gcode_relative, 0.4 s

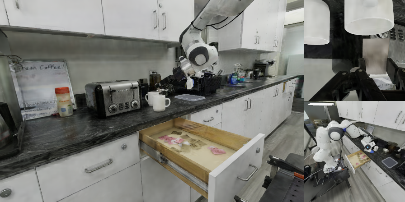R 750 -78 153, 74 47 -47, -53 85 2, 37. Camera 88 477 248, 78 -59 -21, -61 -79 -5

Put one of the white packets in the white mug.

G91 G1 X-0.6 Y-0.6 Z1.2 A0.3 B0.0 C-0.3 S25.7
